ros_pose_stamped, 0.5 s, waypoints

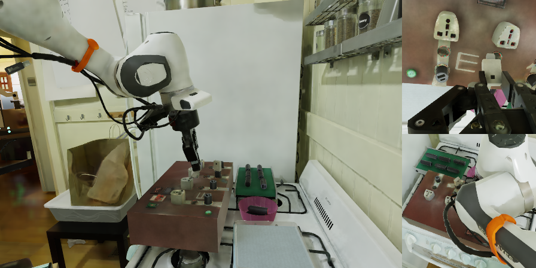R 511 70 203, 23 7 -97, 41 90 16, 23. Camera 278 -530 420, 38 90 -20, 92 -39 -4
pose: {position: {x: 0.5113, y: 0.0696, z: 0.2032}, orientation: {x: 0.216, y: 0.969, z: 0.057, w: 0.104}}
gripper: {position: 0.0233}

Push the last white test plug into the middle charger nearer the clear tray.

pose: {position: {x: 0.5305, y: 0.0734, z: 0.2187}, orientation: {x: 0.121, y: 0.912, z: -0.046, w: 0.389}}
gripper: {position: 0.0000}
